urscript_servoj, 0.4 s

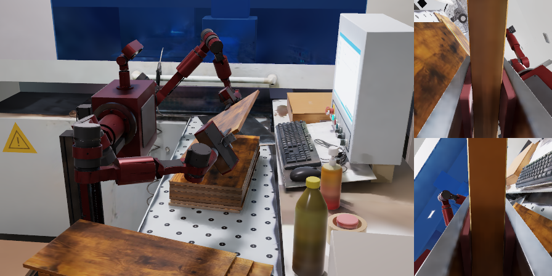R joints 23 23 -26 -102 25 -42 128, 443 -311 308, 29 95 11, 57 -8 -82, 12. L joints -47 85 120 -118 -64 -116 -67, 411 206 237, -11 -99 1, -57 7 82, 12. Camera 521 -1774 827, -10 93 -34, 99 10 0
servoj([0.4000, 0.4026, -0.4503, -1.7887, 0.4329, -0.7285, 2.2380]) # right
rq_move(221) # right
servoj([-0.8247, 1.4918, 2.0949, -2.0519, -1.1247, -2.0244, -1.1638]) # left
rq_move(220) # left

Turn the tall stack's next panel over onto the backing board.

servoj([0.4152, 0.3920, -0.3212, -1.8821, 0.3996, -0.6765, 1.9456]) # right
rq_move(255) # right
servoj([-0.8258, 1.3974, 2.0901, -2.0151, -1.0649, -2.0148, -0.7627]) # left
rq_move(255) # left
